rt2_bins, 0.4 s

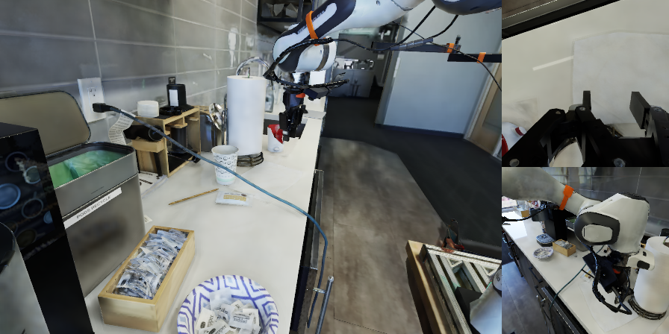R 528 -406 141, -2 0 -100, 25 97 -1, 47. Camera 370 478 403, 29 -87 -40, -94 -34 6

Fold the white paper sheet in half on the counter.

0 128 127 128 128 128 128 119
